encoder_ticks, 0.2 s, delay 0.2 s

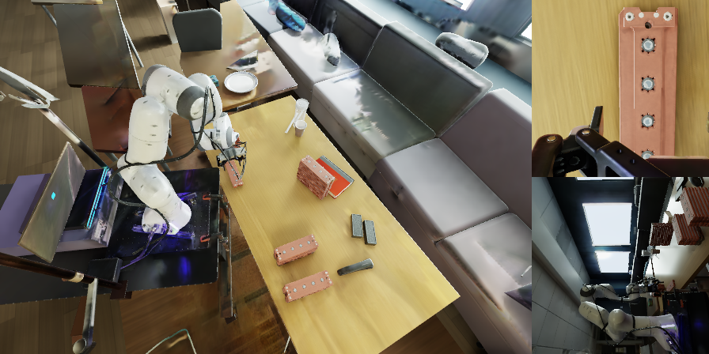R joints 40 29 8 -141 -42 157 -18, 268 304 56, 6 -23 -97, -97 -26 0, 89. Camera 379 -481 1173, 6 53 -84, 100 -10 1
2501,2379,2140,442,1567,3830,1840,89

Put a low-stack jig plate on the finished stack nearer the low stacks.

2510,2413,2122,454,1529,3851,1863,89
